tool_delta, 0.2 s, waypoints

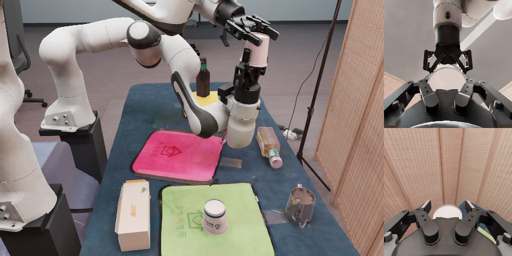R 199 195 768, 70 33 -64, -67 -1 -74, 80. L 174 230 793, 5 -100 -4, -67 0 -74, 63. Camera 659, 0 52 85, 100 0 0

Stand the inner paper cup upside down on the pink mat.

R500500500500500500469 L500500500500500500499
